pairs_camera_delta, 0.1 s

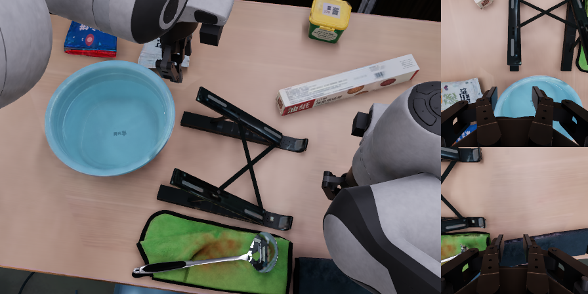R 215 92 738, 0 40 92, 97 22 -9, 28. L -69 -145 776, 0 39 92, -24 89 -38, 48. Camera 888, 0 -39 -92

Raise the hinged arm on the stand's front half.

R: position x=-1 y=-3 z=+0 rotation rx=+0.1 ry=+0.1 rz=+0.3 grip=-1 | L: grip=-1
